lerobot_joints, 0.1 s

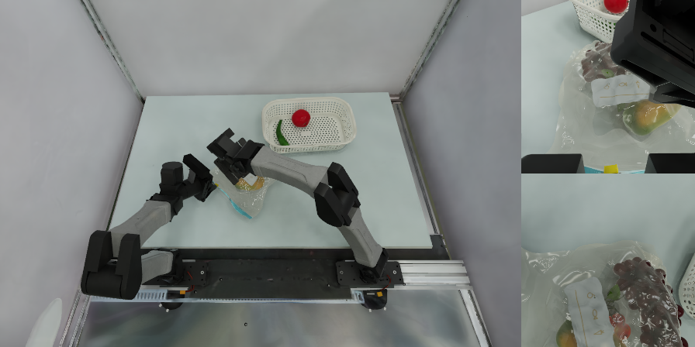R joints 57 126 112 -47 23 9, 326 82 108, 57 16 -80, 59 -76 27, 72. L joints -6 68 24 7 30 21, 284 201 68, 62 -58 -52, -68 -74 1, 11. Camera -177 1 955, 50 3 -87, 0 -100 -3
{"right_j1.pos": 57.1, "right_j2.pos": 126.1, "right_j3.pos": 111.9, "right_j4.pos": -46.8, "right_j5.pos": 23.2, "right_j6.pos": 8.6, "right_grip.pos": 97, "left_j1.pos": -6.4, "left_j2.pos": 68.0, "left_j3.pos": 23.6, "left_j4.pos": 6.8, "left_j5.pos": 30.5, "left_j6.pos": 20.6, "left_grip.pos": 15}

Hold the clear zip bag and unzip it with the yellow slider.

{"right_j1.pos": 56.4, "right_j2.pos": 126.7, "right_j3.pos": 110.8, "right_j4.pos": -46.6, "right_j5.pos": 21.3, "right_j6.pos": 8.3, "right_grip.pos": 99, "left_j1.pos": -2.8, "left_j2.pos": 73.0, "left_j3.pos": 26.5, "left_j4.pos": 7.0, "left_j5.pos": 35.5, "left_j6.pos": 23.9, "left_grip.pos": 0}
